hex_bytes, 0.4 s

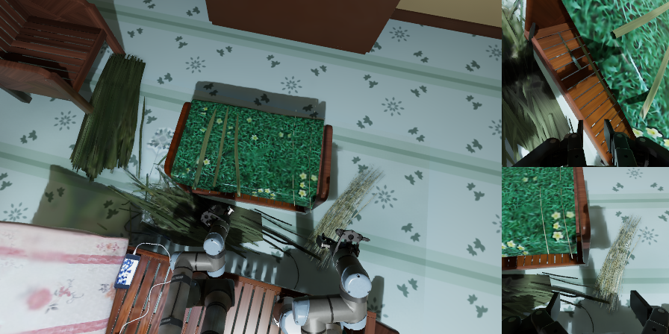R 329 1071 56, 10 89 45, 97 1 -24, 88. L -117 1312 199, 10 82 56, 61 -49 62, 30. Camera 1696, 0 95 31, 100 0 0

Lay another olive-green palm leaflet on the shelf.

800800800800800800000A45AE48A093570E9E7A7E
